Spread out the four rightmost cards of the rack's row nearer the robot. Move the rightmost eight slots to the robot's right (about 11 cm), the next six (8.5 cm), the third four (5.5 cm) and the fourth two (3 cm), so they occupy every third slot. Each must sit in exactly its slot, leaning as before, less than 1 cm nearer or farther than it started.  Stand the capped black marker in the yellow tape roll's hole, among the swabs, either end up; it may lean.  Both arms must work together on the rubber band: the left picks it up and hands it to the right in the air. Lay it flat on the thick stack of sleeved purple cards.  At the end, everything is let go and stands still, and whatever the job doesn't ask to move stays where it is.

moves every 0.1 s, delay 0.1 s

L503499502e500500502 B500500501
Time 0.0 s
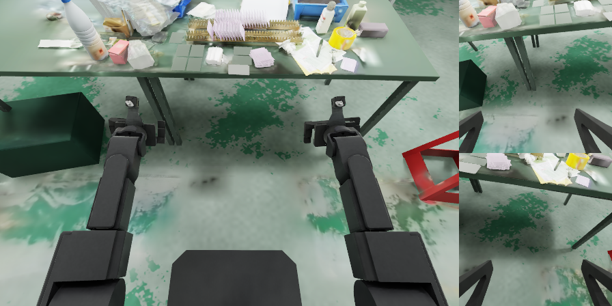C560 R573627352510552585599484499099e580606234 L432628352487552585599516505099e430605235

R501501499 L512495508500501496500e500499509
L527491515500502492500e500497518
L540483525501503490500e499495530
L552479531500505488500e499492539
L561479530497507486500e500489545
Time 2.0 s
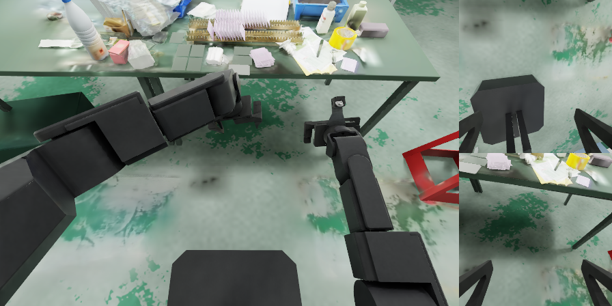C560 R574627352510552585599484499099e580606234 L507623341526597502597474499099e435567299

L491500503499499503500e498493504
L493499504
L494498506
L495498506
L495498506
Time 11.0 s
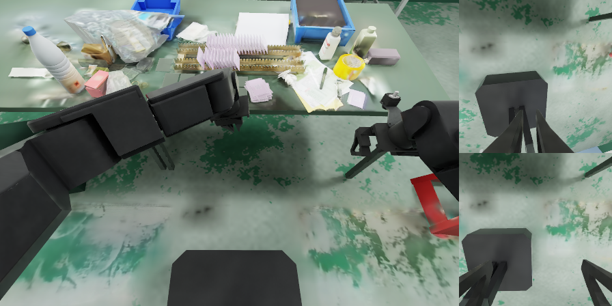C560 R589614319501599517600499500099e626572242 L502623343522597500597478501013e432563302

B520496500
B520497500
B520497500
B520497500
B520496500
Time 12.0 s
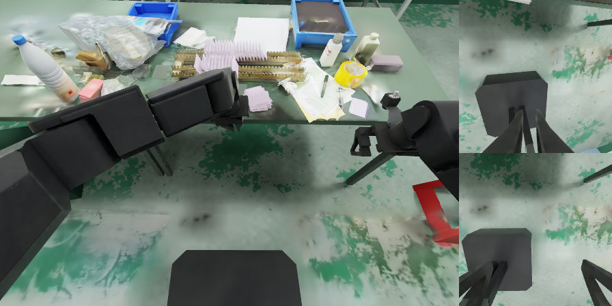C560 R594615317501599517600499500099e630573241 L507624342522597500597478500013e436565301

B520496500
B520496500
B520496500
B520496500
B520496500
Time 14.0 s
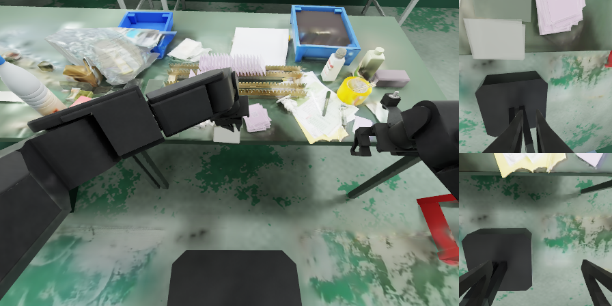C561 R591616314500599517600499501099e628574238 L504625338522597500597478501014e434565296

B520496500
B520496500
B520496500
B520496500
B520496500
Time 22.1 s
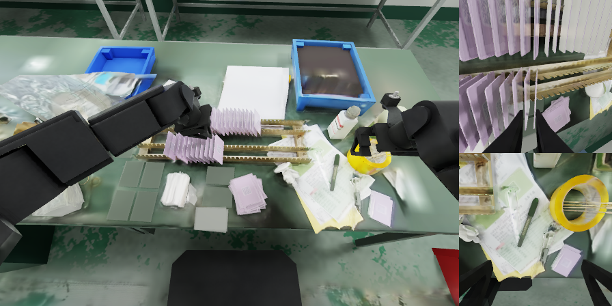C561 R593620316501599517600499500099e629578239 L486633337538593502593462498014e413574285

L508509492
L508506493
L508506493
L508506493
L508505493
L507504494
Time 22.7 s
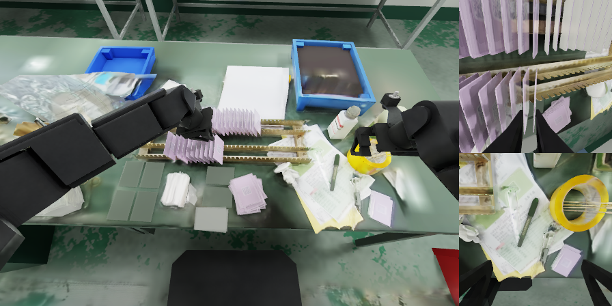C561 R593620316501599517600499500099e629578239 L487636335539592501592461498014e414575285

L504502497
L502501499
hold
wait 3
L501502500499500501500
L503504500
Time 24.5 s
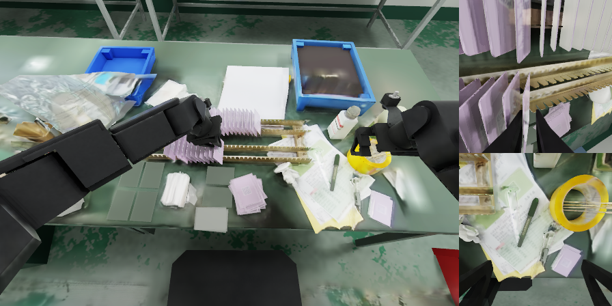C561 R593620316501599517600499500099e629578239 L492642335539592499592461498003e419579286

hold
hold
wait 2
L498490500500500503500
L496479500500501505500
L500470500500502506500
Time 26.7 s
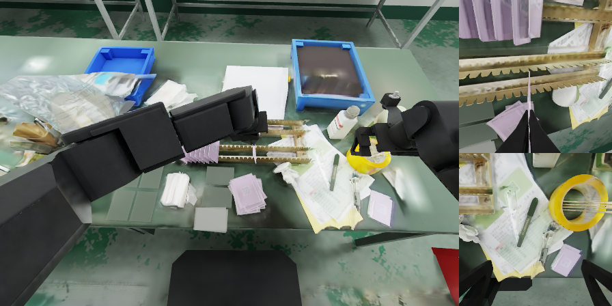C561 R593620316501599517600499500099e629578239 L519635332525597498597475498001e444576297

L504502504
L503503503
L502504504
L501503503
L501502501
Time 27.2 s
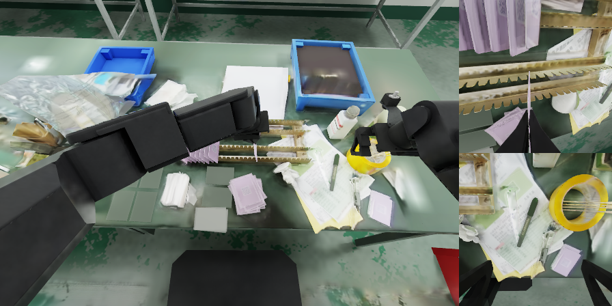C561 R593620316501599517600499500099e629578239 L520636334525597499597475498001e446576297

hold
hold
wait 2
L499503499
L498506498
L498506498
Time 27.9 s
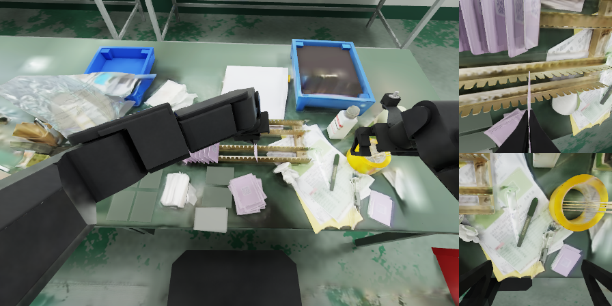C561 R593620316501599517600499500099e629578239 L520637333526597499597474497001e446576297

L498506499
L498506501
L499508500
L500507500
L501503500
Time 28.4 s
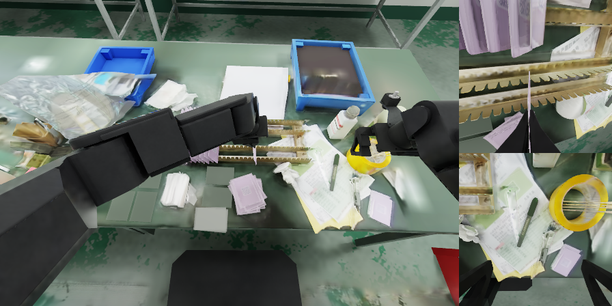C561 R593620316501599517600499500099e629578239 L520641333525597499597475497001e446578296

hold
hold
hold
L500499503
L500499505
L500499504
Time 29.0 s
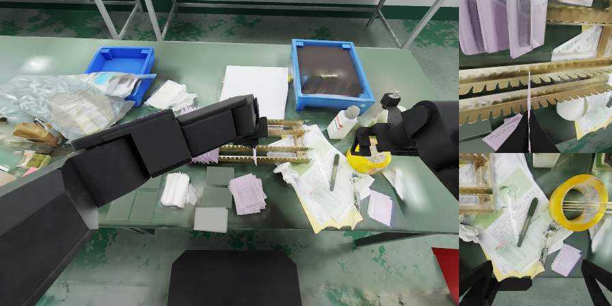C561 R593620316501599517600499500099e629578239 L520641333525597499597475497001e447578296

L500498503
L499498503
L499498503
L500498502
L500498502
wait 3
L500500500499499500514
L500500500500500500514
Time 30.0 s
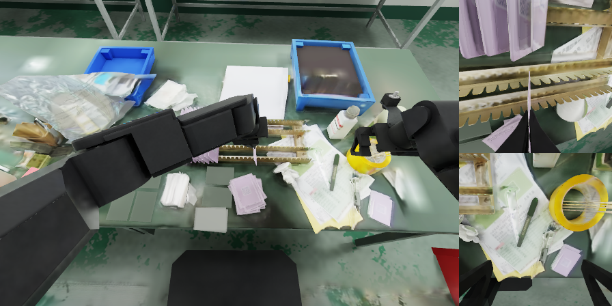C561 R593620316501599517600499500099e629578239 L520641334526597499597474498003e447578296

L500500500500500500511
hold
hold
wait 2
L496487500
L493475500
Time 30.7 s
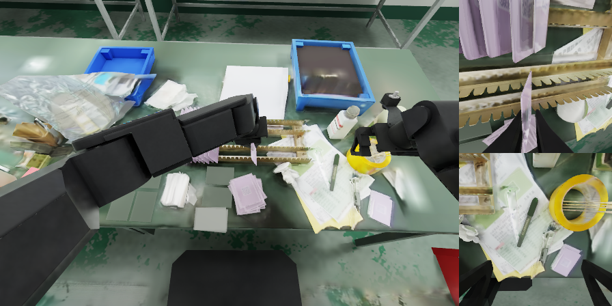C561 R593620316501599517600499500099e629578239 L519641333525597497597475500013e445577296

L482471504502501498500
L466476508503501497500
L464488505
L465493502501499497500
L468493499501501495500
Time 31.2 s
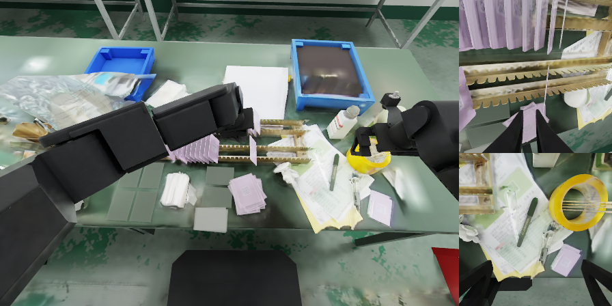C561 R593620316501599517600499500099e629578239 L509633334527596499596473499013e435575295

L464494499500500496500
L458502497499499497500
L461502494499500496500
L463501494499499496500
L466503496499499497500
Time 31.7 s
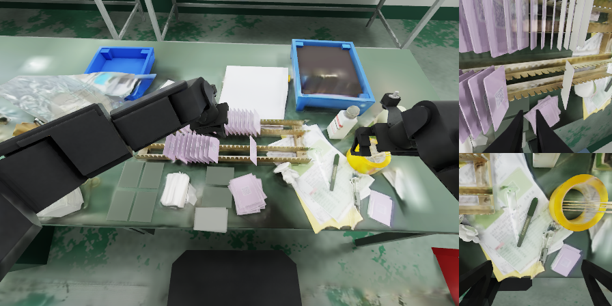C561 R593620316501599517600499500099e629578239 L492630336535594500594465498013e419573289

L474506495
L479507495499500498500
L482507495
L487509496
L494511496
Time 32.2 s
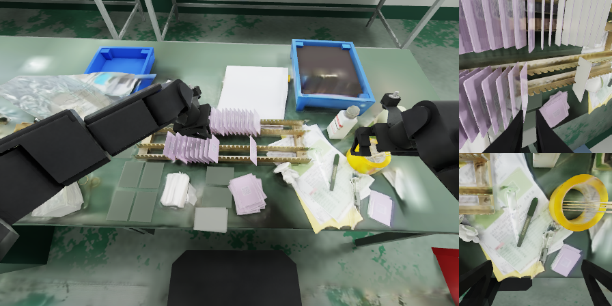C561 R593620316501599517600499500099e629578239 L485631335538592500592462496013e412573285

L500512495
L500513496
L500513496
L503512495
L504511494
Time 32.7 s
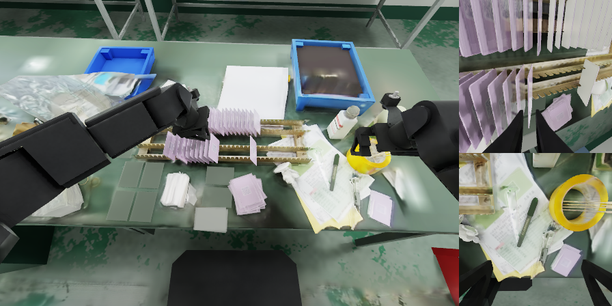C561 R593620316501599517600499500099e629578239 L485634336538592500592462497013e412574284

L502509495
L500507495
L499506496
L500506495
L500506495
L500505496
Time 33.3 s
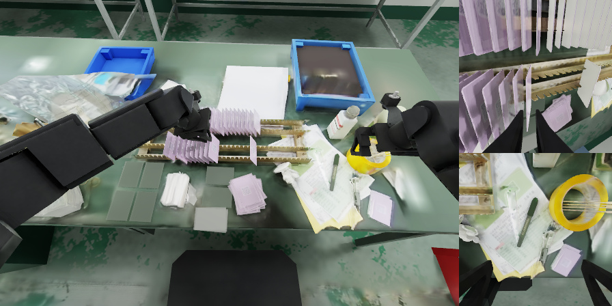C561 R593620316501599517600499500099e629578239 L485636335539592499592461498013e413575284

L500503498
hold
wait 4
L500503500
L501505500500500499500
L502507499
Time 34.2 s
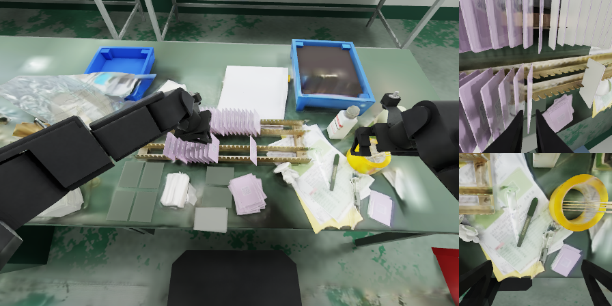C561 R593620316501599517600499500099e629578239 L485637335539592499592461497013e413576284

L503508499
L504507500
L505507501
L504508500
L504509500
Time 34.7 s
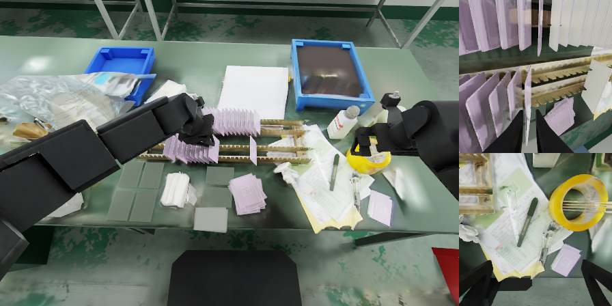C561 R593620316501599517600499500099e629578239 L488641334539592499592461498013e415577284

L502506499
L500503500
L499500501500500500487
L499500501500500500487
hold
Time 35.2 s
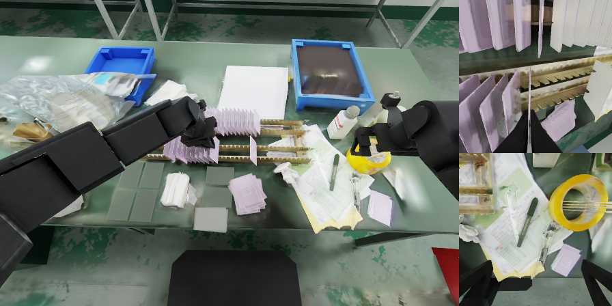C561 R593620316501599517600499500099e629578239 L488643334540592498592460498000e417578284

hold
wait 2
L497488501500499503500
L496477501501499506500
L502469501501501507500
L509462503502503505500
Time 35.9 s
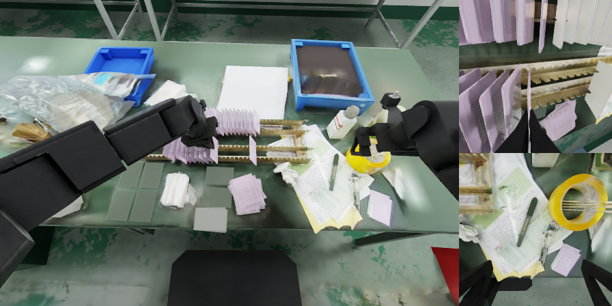C561 R593620316501599517600499500099e629578239 L488640332533594496594467502001e419577286

L523469508505503504500
L536479506504503502500
L542486500502504500500
L534491501502502500500
L522492506503500501500
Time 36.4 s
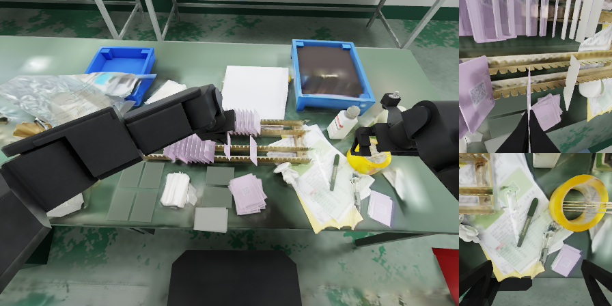C561 R593620316501599517600499500099e629578239 L500633332528596497596471499000e426575292

L519494507502500502500
L518494507
L511493508
L505497508
L501500508
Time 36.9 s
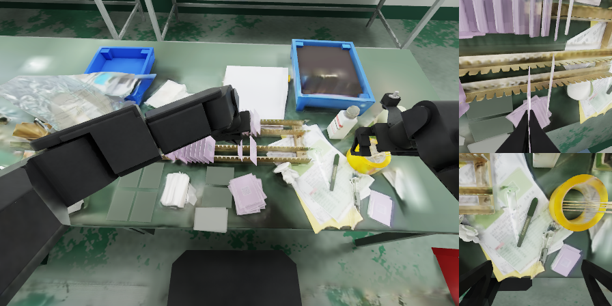C561 R593620316501599517600499500099e629578239 L508634332527596497596473499000e434576295

L502502506
L504502504
L504504503
L503504503
L502504501
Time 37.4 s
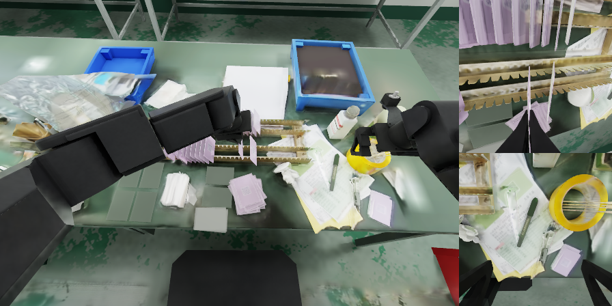C561 R593620316501599517600499500099e629578239 L509635334527596499596473499000e435576295

L501503500
L502502499
hold
hold
hold
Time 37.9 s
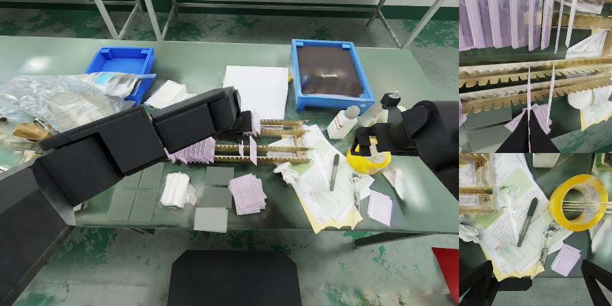C561 R593620316501599517600499500099e629578239 L509636334527596499596473499000e436576295

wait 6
L500502499501501501500
L499504498
L500506496
L500507497
L500506499
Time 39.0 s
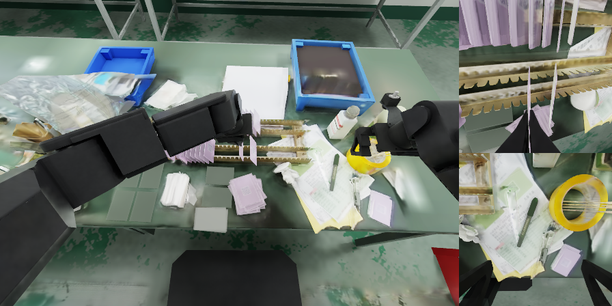C561 R593620316501599517600499500099e629578239 L509638333526597500597474497001e436577294

L500506500
L499507500
L499508500
L499505500
L499502501
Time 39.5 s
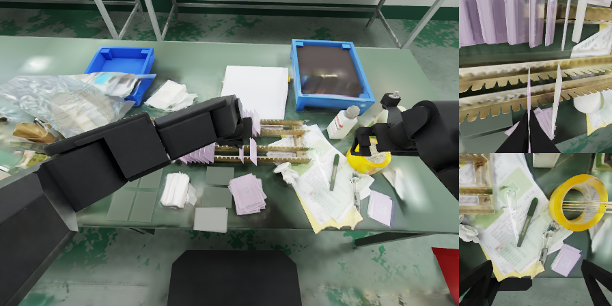C561 R593620316501599517600499500099e629578239 L510641332526597499597474497000e437578294

hold
hold
hold
L499500501501500501514
L499500501501500501514
L500499500500500500511
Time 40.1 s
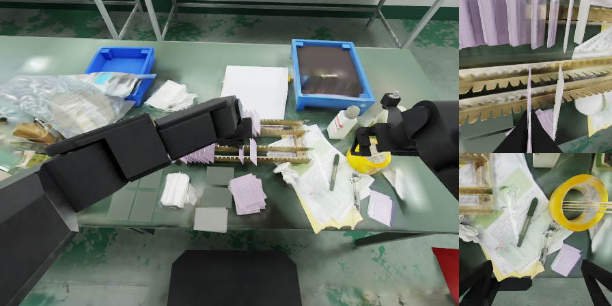C561 R593620316501599517600499500099e629578239 L509641333525597500597475497012e437578294

hold
hold
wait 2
L496485500
L492472500
L481472502502502497500
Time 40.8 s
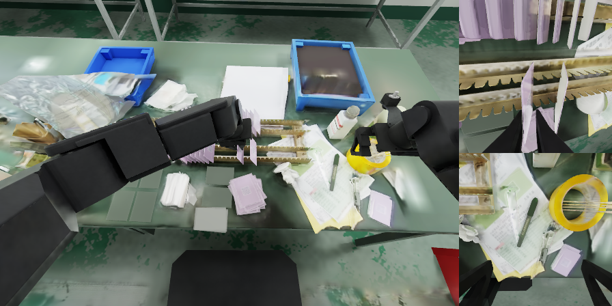C561 R593620316501599517600499500099e629578239 L510639330525597497597475498013e434578293

L465476511503501496500
L458486509501498497500
L460489508502498496500
L464490504501500494500
L460492503500499495500
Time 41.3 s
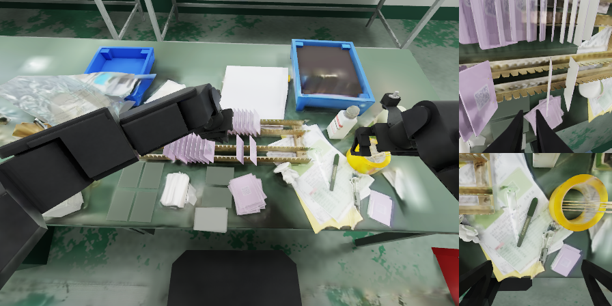C561 R593620316501599517600499500099e629578239 L495631334532595500595468496013e421574290

L471499500
L476502498499499498500
L479502498500501496500
L473503500
L472504500499498499500
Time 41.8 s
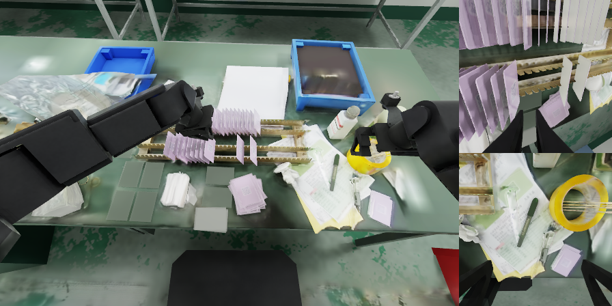C561 R593620316501599517600499500099e629578239 L485631334537593499593463495013e412573286

L484502501
L492506500
L496509499
L497512499
L497511499
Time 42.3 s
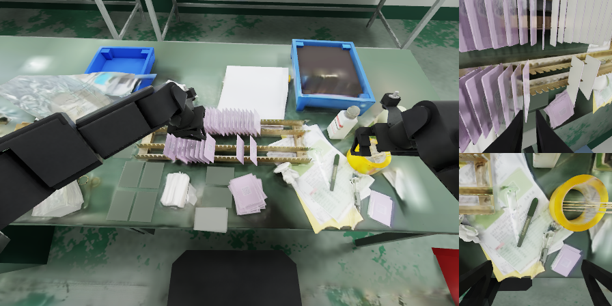C561 R593620316501599517600499500099e629578239 L481633335538592500592462496013e409573283

L500510499
L503510498
L504510498
L501508497
L499505498
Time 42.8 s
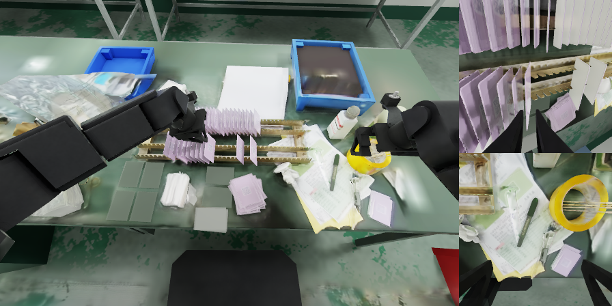C561 R593620316501599517600499500099e629578239 L482636335538592500592462496013e410574283

L498504498
L498503498
L498504498
L499503498
L498503498
L499502499
L499502500
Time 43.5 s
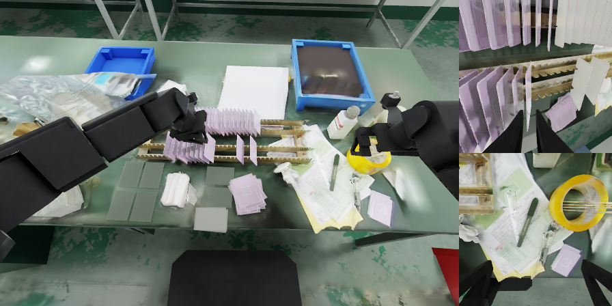C561 R593620316501599517600499500099e629578239 L482636334538592499592462497013e410575283

hold
hold
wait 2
L501503500500499499500
L502506500
L504509499
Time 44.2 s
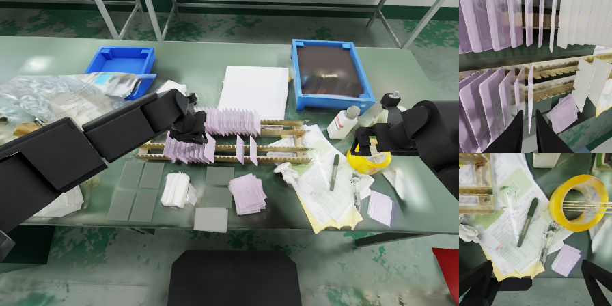C561 R593620316501599517600499500099e629578239 L481638334538592500592462497013e411575283

L507509500
L507509501
L507510500
L504506500
L502503500
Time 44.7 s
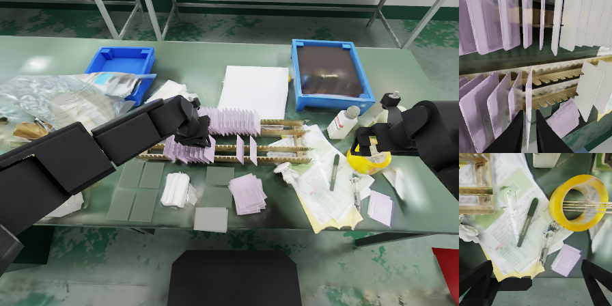C561 R593620316501599517600499500099e629578239 L484642334539592499592461498013e413577283

L500500501500500500487
L501499501500500500487
hold
hold
hold
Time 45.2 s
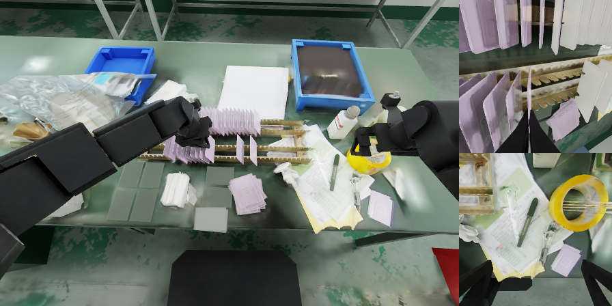C561 R593620316501599517600499500099e629578239 L485642334539592499592461498001e414577283

hold
L499490501500500502500
L498480501500500504500
L498471502501501506500
L500465503502502506500
L514468508504502505500
L524475508504502504500
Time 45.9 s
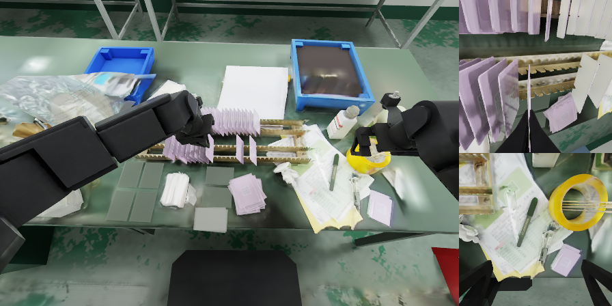C561 R593620316501599517600499500099e629578239 L484636333529596497596471501001e416575286

L527483505503503501500
L530488502503503500500
L521492504503501501500
L520492505502502500500
L516492507
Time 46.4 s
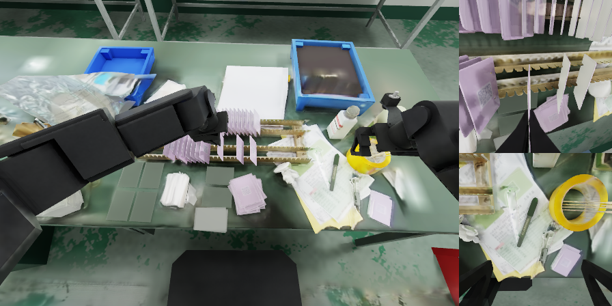C561 R593620316501599517600499500099e629578239 L495634331527596497596473499001e422574291

L508495510
L502498510503499501500
L501500508
L503501506
L504503505
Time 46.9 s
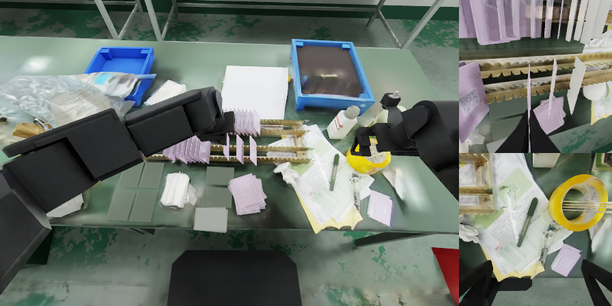C561 R593620316501599517600499500099e629578239 L498635332527596498596473499001e426575292

L503503504
L502501503
L501500502
hold
hold
